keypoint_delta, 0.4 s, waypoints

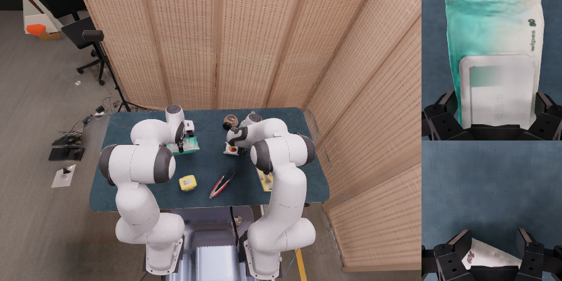R 216 1222 692, -10 99 -1, 10 0 -99, 52. L -154 1113 655, 0 100 0, 21 0 -98, 79. Camera 1242, 2 85 53, 100 -2 0

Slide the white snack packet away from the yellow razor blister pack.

R502499500501500505502499496 L500493496493499539510499462
